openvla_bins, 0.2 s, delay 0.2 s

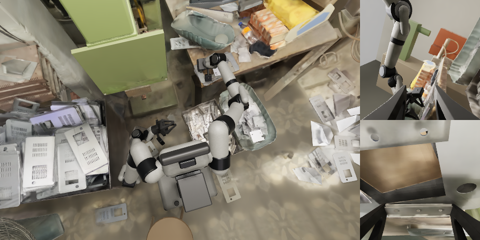R 163 -361 1422, -4 -14 99, -99 10 -2, 70. L -38 22 1275, 92 -31 -25, 38 51 77, 30. Camera 1302, 0 -28 -96

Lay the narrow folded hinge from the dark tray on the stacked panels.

127 128 127 128 128 128 84 128 128 128 128 128 128 86
